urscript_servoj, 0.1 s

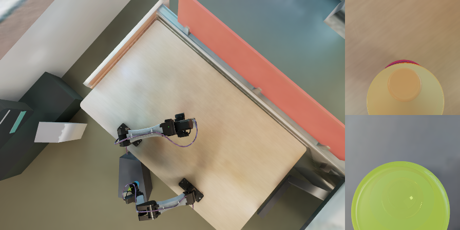R joints 143 165 89 13 1 0, -402 -5 -247, -36 29 -89, 60 80 1, 83. L joints -37 100 96 -62 0 -1, 327 60 204, 32 -25 -91, -60 -80 1, 92. Camera 280 123 1300, 4 3 -100, 66 -75 0
servoj([2.5003, 2.8730, 1.5574, 0.2278, 0.0121, -0.0042]) # right
rq_move(26) # right
servoj([-0.6530, 1.7425, 1.6755, -1.0797, 0.0032, -0.0095]) # left
rq_move(2) # left

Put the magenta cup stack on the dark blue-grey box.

servoj([2.4999, 2.7488, 1.4870, 0.1707, 0.0094, -0.0029]) # right
servoj([-0.6517, 1.8335, 1.7842, -1.2902, 0.0038, 0.0009]) # left
rq_move(0) # left
